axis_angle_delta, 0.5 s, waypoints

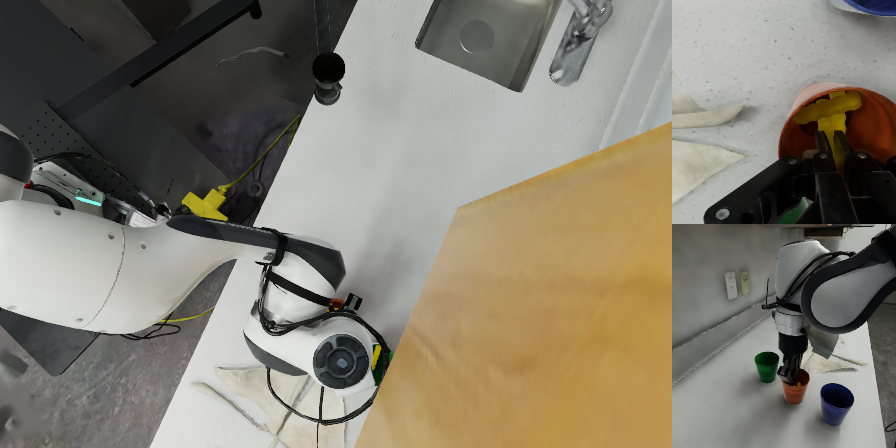R 571 255 52, 0 1 -100, -26 97 1, 10. Camera 480 344 966, -5 5 -100, 74 68 0

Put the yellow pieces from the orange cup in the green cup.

position: -0.2 -0.1 0.9; rotation: 0.26 -0.97 -0.01 11.7; gripper: 0.0
